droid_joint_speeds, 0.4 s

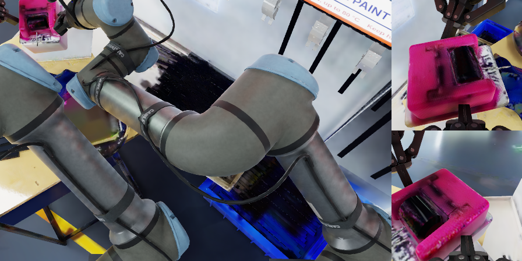R joints -41 -139 -71 -13 96 -6, 681 409 1001, 41 63 -66, 84 -54 0, 0. L joints -44 -141 -43 -116 63 144, 659 537 1007, -1 -66 -75, -100 2 0, 0. Camera 44 39 1903, 33 1 -94, 2 -100 0

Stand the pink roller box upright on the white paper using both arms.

[0.00, -0.09, 0.02, 0.09, -0.02, 0.03, 1.00, -0.02, -0.09, 0.04, 0.05, 0.02, 0.02, 1.00]
